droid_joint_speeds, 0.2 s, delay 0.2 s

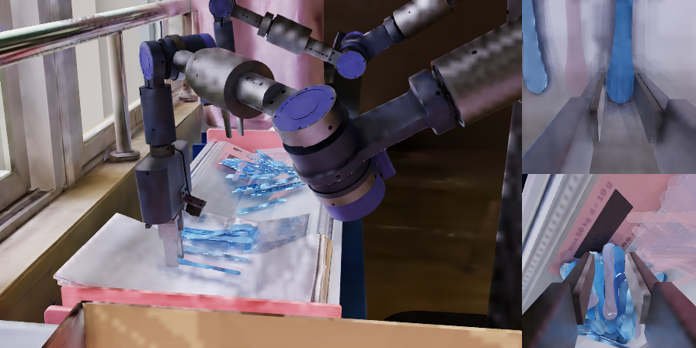R joints 143 -67 -88 -58 17 119 56, 590 -412 65, -10 2 -99, -81 -59 7, 25. L joints 30 74 -33 -63 -58 95 128, 575 239 28, -7 -1 -100, 0 100 -1, 22. Camera 316 1157 471, 12 -94 -31, -99 -13 0

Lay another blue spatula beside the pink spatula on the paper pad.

[-0.02, 0.00, 0.01, -0.01, 0.00, -0.01, 0.01, 0.73, 0.01, 0.00, 0.00, -0.01, 0.01, 0.00, -0.03, 0.78]
